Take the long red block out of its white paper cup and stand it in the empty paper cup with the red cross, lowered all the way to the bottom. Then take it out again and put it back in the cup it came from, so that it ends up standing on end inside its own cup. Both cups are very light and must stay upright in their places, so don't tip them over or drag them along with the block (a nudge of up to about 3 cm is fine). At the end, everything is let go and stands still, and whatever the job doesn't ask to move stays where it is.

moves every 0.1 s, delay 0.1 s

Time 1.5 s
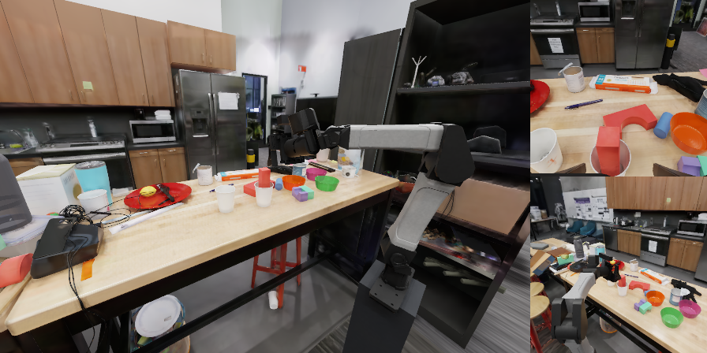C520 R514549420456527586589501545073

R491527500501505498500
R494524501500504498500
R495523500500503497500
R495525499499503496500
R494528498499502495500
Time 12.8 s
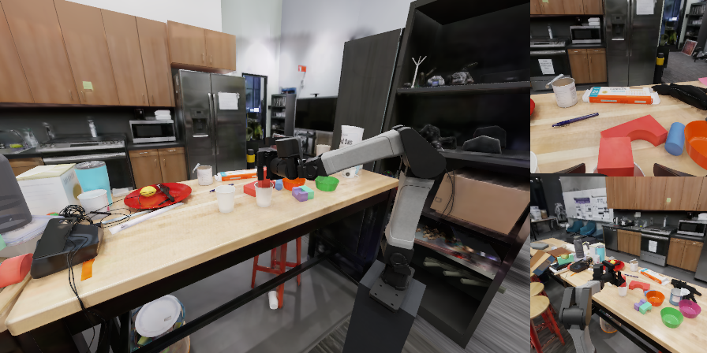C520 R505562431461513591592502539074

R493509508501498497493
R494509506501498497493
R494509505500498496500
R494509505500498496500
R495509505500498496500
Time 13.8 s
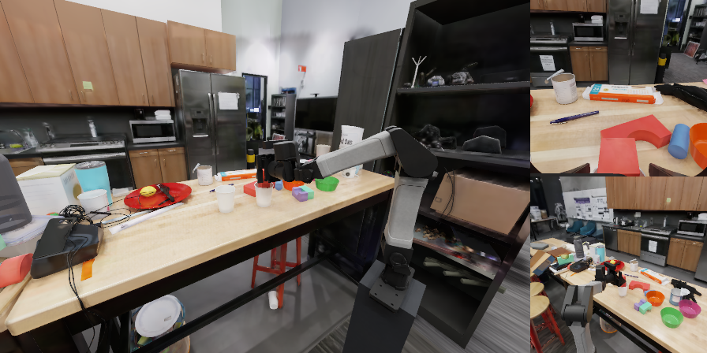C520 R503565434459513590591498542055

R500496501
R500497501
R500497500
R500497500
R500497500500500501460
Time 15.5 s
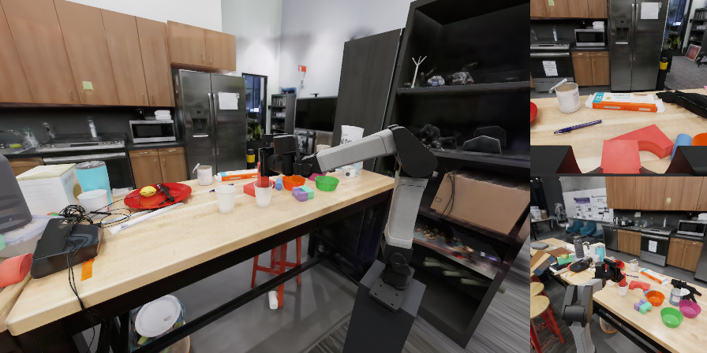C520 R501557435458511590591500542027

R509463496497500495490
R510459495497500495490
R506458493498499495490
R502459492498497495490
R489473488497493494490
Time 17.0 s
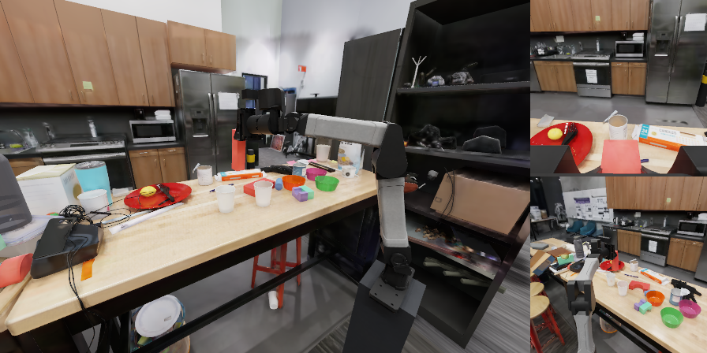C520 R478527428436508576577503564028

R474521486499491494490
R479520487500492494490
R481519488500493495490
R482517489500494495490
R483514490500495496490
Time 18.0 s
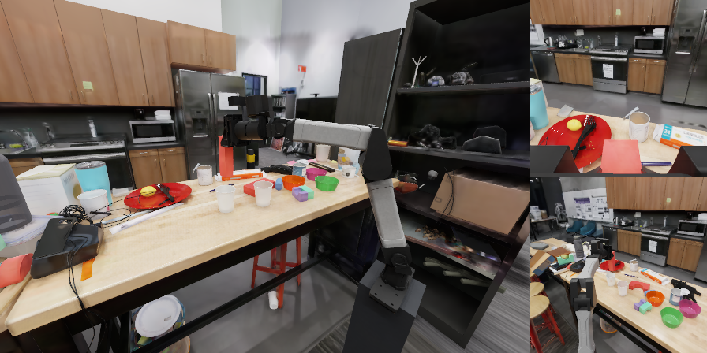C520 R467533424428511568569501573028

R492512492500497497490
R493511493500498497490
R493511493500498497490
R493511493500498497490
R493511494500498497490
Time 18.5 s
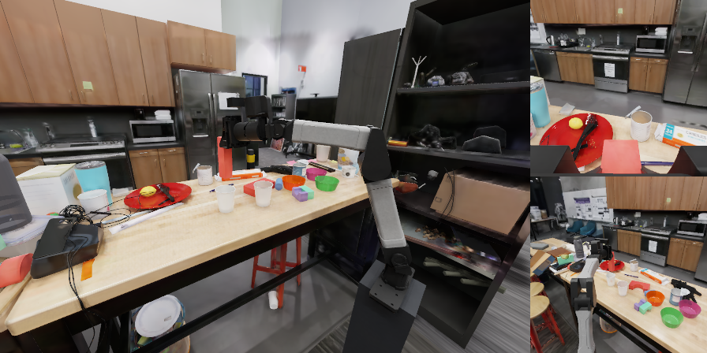C520 R466533423427511567568500574028

R495509497
R498506500
R500503501
hold
hold
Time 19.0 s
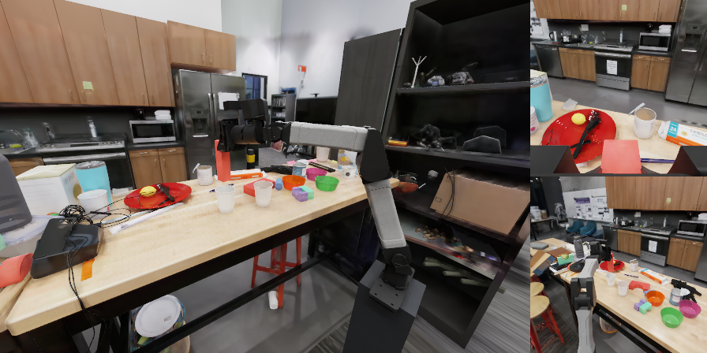C520 R464536422426513566567499574028

hold
R501508500500500502490
R500515501501500504490
R500530501501500503490
R503531500501500504490
R505508499502500506490
R505500499502501509490
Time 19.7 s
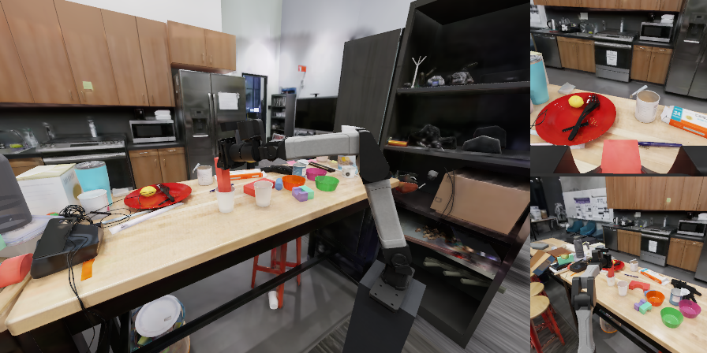C520 R463554423427518566566497575028

R505496500503501510490
R506504499502501508490
R507510499502501506490
R506504499502501506490
R505499500502501506490
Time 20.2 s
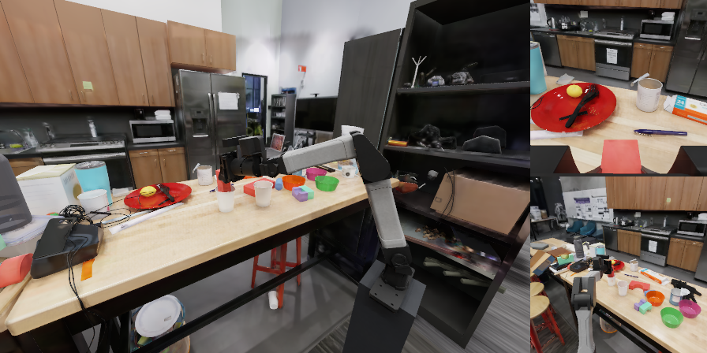C520 R464565422427516566566497575028

R505495500501501505490
R506498499
R506498499
R507497499
R507497499500501500526
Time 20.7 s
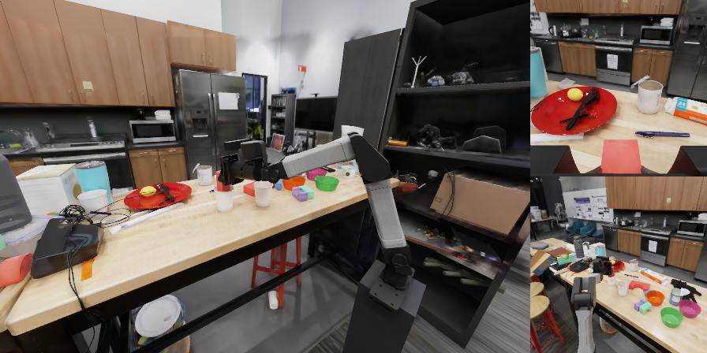C520 R463565422426513566566499575028

R507497499500501500526
R507497499499501500525
R507497499499501500505
R506496499
R505493499
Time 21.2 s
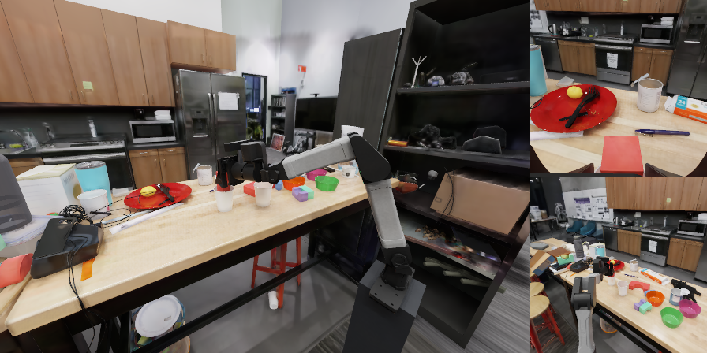C520 R464566422426514566566498575054

R504492499
R503494499
R502499500
R501504500
R500507500
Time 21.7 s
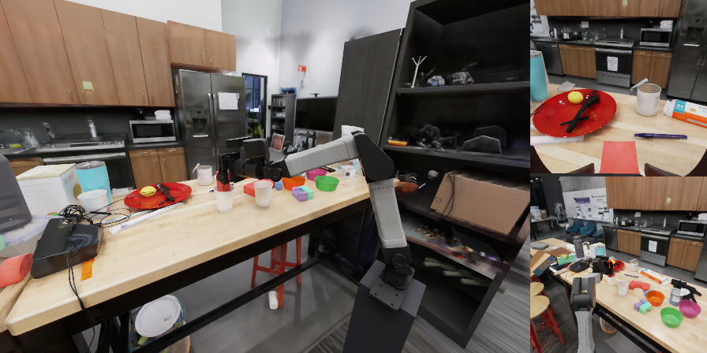C520 R465563422426512566566499575054

R500506500499500499460
R500505500499500499460
R500504501500500499460
R500504501500500499473
R500504501500500499474
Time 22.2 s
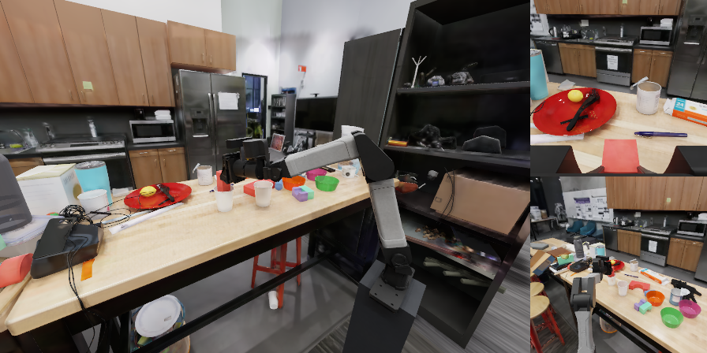C520 R465563422426513566566500575027

R500504501500500499474
R500504501500500499474
R500501500
R501499500500500498490
R501490500499500497490
R502481500499500496490
R502468500499500496490
R502455499
R502443500
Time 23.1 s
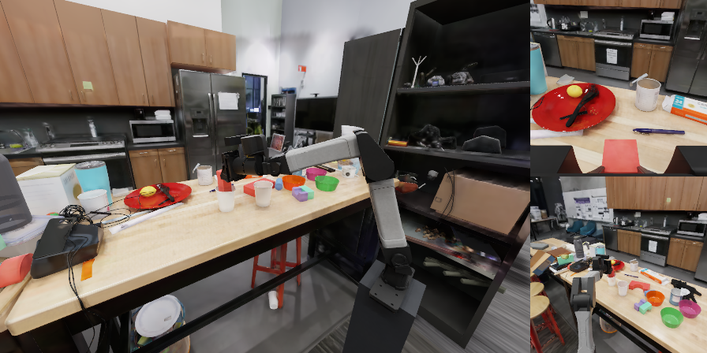C520 R465560422427518566566497575026

R502437500
R507436502501502502490
R510437503501503502490
R521453508501508502490
R530468512501512501490
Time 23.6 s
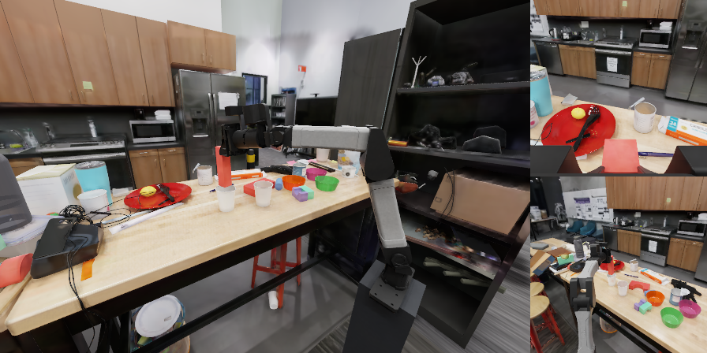C520 R467535422427512567567500574026

R540486515500515499490
R548486518500517501490
R554483520500518503490
R541480517501515505490
R540483516502514505490
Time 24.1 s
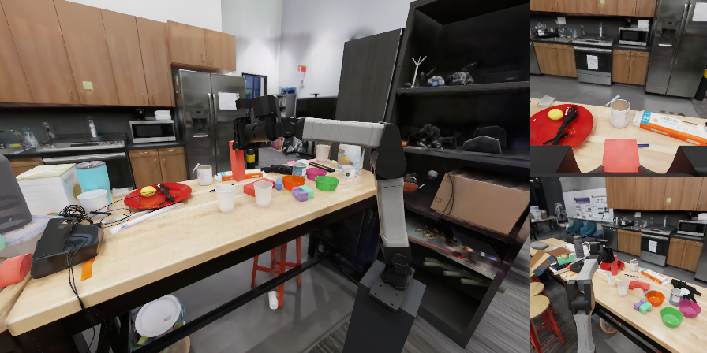C520 R481534427439515578578497562027

R539490514501514505490
R541495515501514504490
R534488515502513506490
R529485513503511507490
R524484511503509508490
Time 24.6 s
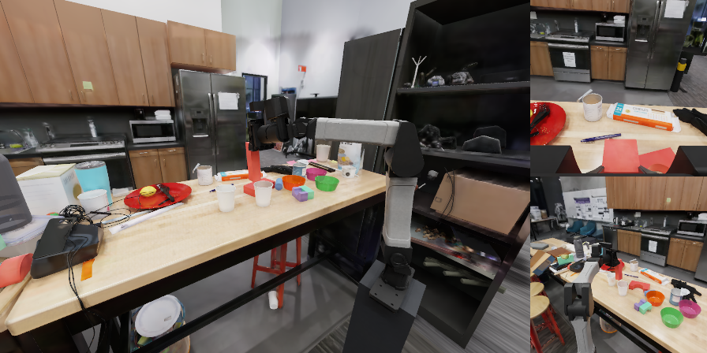C520 R494537430450518585586495551027

R521486509503508508490
R518484509503508509490
R514483508503507509490
R511481507504506509490
R510482507504505509490
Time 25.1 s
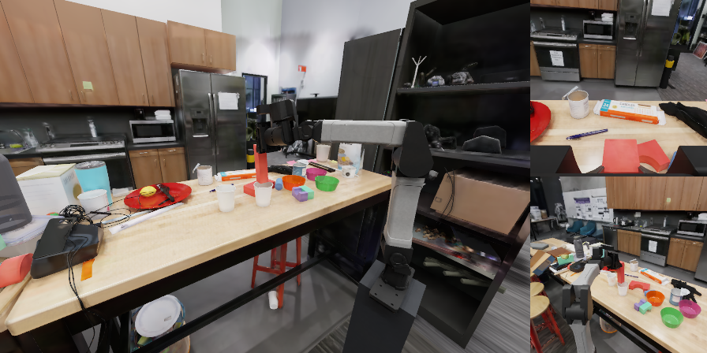C520 R500539432455518588588494546027

R510484507503504508490
R509485507503504508490
R509484507503504508490
R506483505503504508490
R504481505504503508490
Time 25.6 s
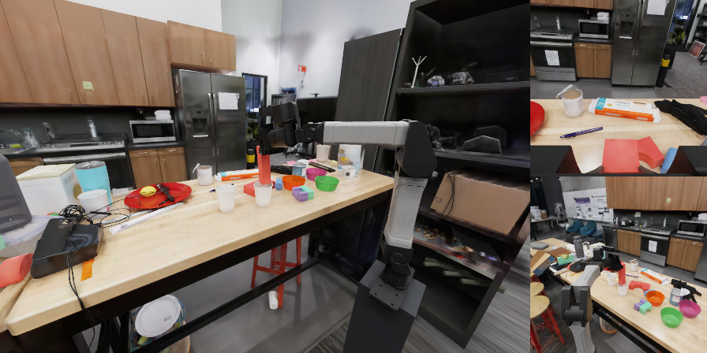C520 R502541432457519588589494544027

R503480505504503508490
R503480504504503508490
R503480504504503508490
R503480504503502508490
R503482504503502507490
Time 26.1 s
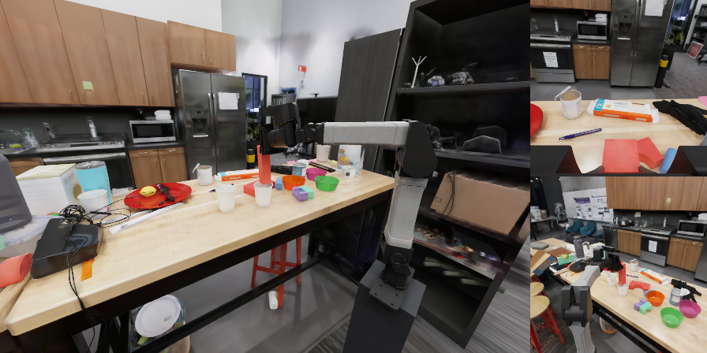C520 R503540433458517589590495543027

R502487503502501505490
R500492502501501503490
R499497500
hold
hold
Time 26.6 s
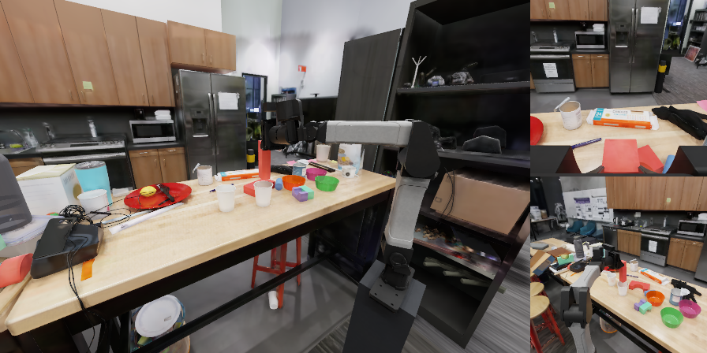C520 R503536434459513590591499542027

R498500497
R497499495500500501490
R497506495501500502490
R496512496
R496528496501499502490
R495540496
R496532495
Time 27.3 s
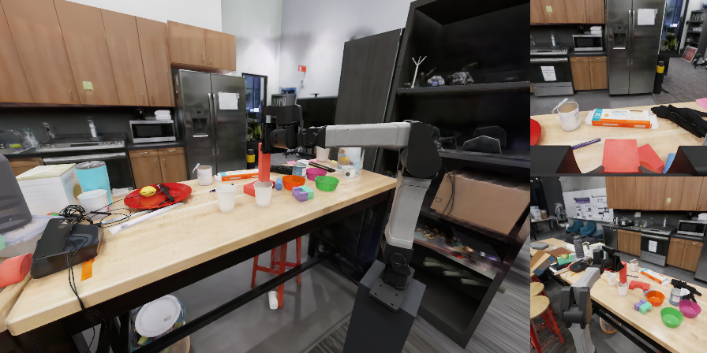C520 R504543434460512591592500540027

R495529496
R495527496501498503490
R495532496
R496535495500498500490
R495527495
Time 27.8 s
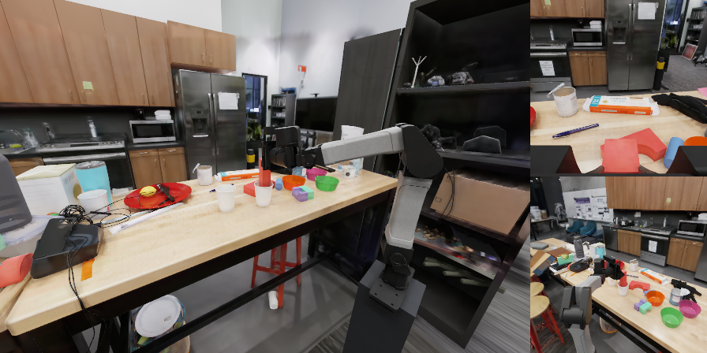C520 R504556434460513591592499540027

R495523496
R495519496500498499490
R495517496
R495515496499498497490
R495515496499498497490
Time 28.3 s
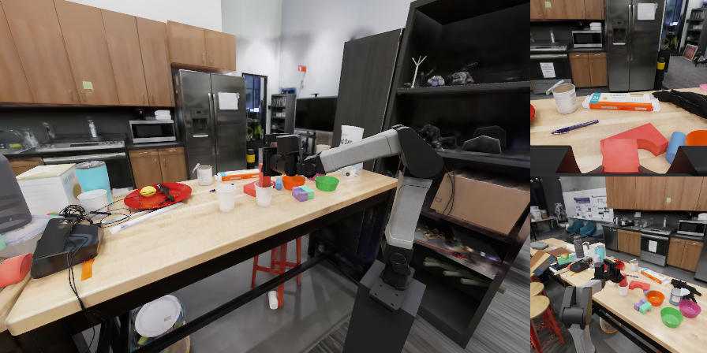C520 R504559434460510591592501540027

R495516496499498496527
R495516496499498496527
R495517496498498496526
R496518496498498496505
R496517496498498496500
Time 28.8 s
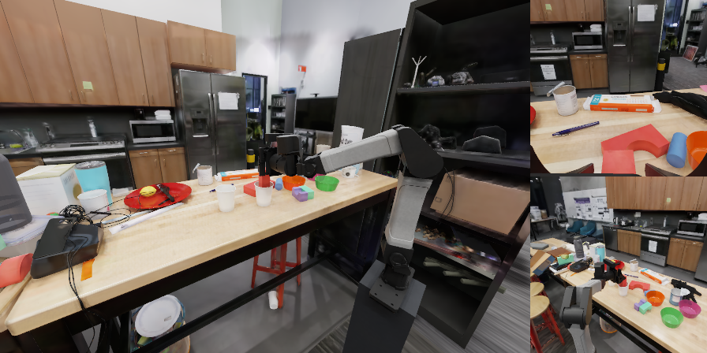C520 R504559433460510591591502540055

R496515497499499496500
R496509498
R498504499
hold
R506500493499501499521
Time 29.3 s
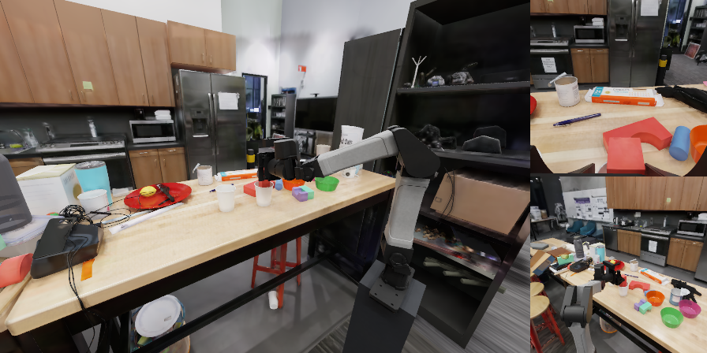C520 R503563432459513590591499542053

R511502486498501498521
R518499474496502496511
R524492467494502495500
R524485474495503497500
R526479475494503497500
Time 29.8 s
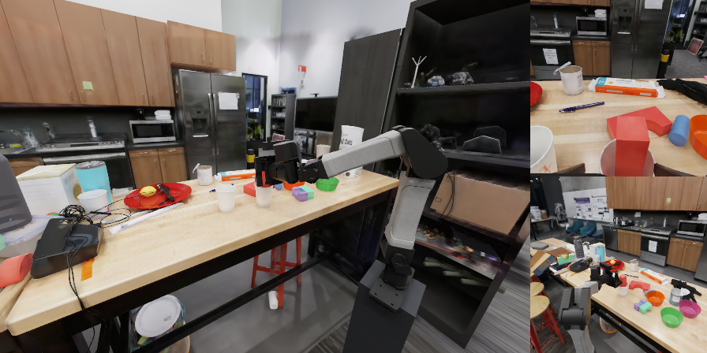C520 R505564423458518589590497544075

R526476475492504496500
R520470476492502497500
R515460479494501501500
R515468488496502502500
R515480494498503501500
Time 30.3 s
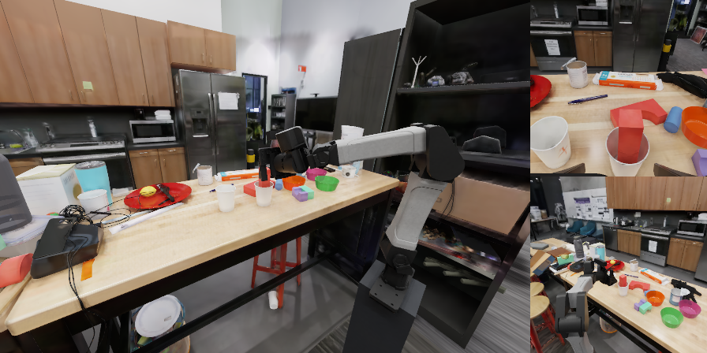C520 R508557416458525587590498544075

R513489498498503499500
R511490499
R509487499
R508485499
R506485500501502502500
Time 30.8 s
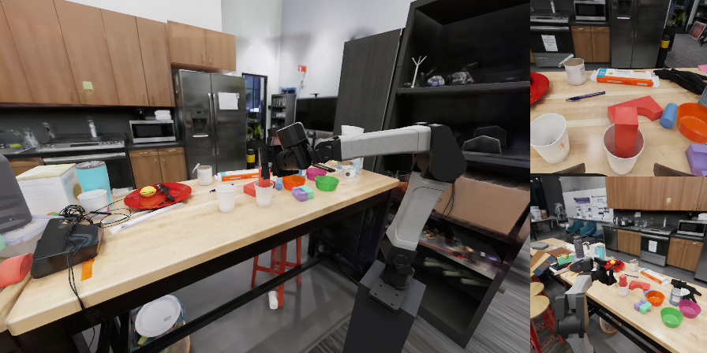C520 R510556415460528587590497543075

R505489500
R503493499
R501497499
hold
hold
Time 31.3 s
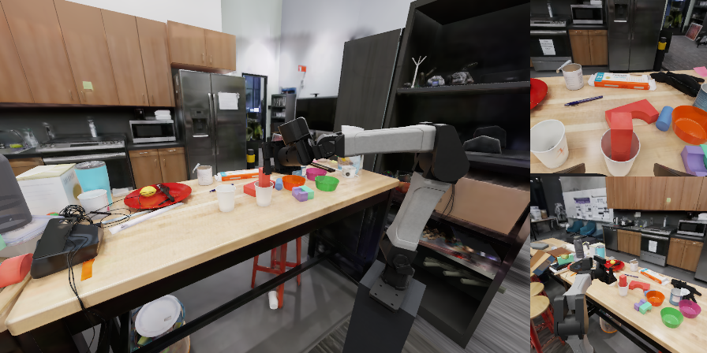C520 R511553415461526588591498541075

hold
hold
hold
hold
hold
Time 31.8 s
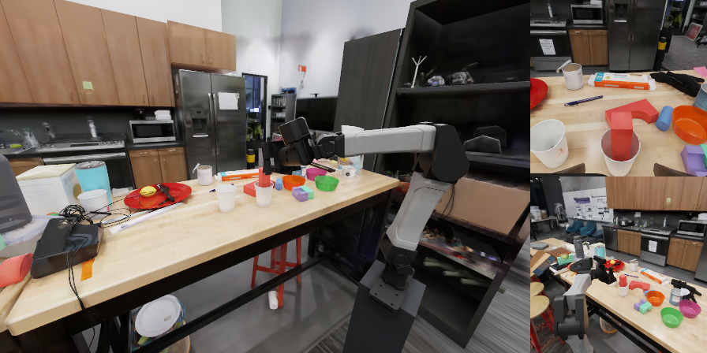C520 R511553415461526588591498541075

hold
hold
hold
hold
hold
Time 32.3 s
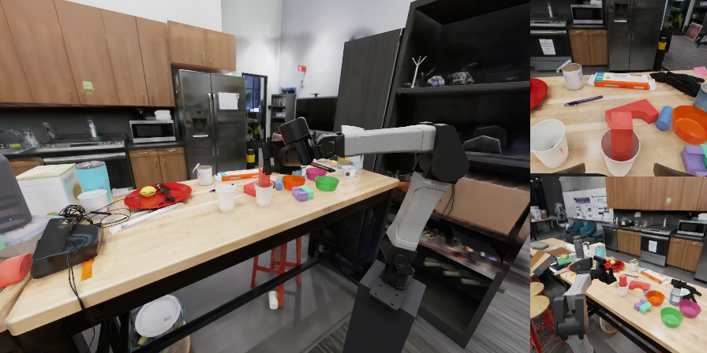C520 R511553415461526588591498541075

hold
hold
hold
hold
hold
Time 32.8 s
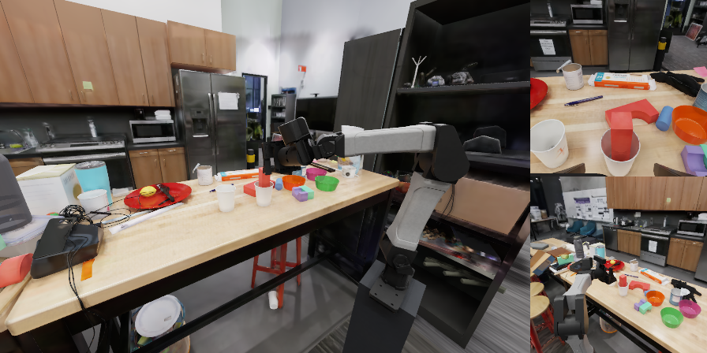C520 R511553415461526588591498541075

done
